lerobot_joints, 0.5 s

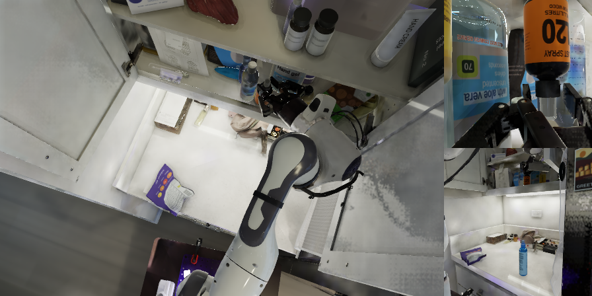R joints -40 0 20 -85 65 114 -76, 680 -53 637, 70 63 -34, -67 74 -1, 40. Camera 224 -11 1433, 29 6 -95, 19 -98 0
{"j1.pos": -40.4, "j2.pos": 0.1, "j3.pos": 20.2, "j4.pos": -84.6, "j5.pos": 64.8, "j6.pos": 114.0, "j7.pos": -76.4, "grip.pos": 45}

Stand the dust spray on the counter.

{"j1.pos": -39.9, "j2.pos": 0.0, "j3.pos": 19.4, "j4.pos": -84.5, "j5.pos": 64.6, "j6.pos": 113.3, "j7.pos": -75.8, "grip.pos": 46}
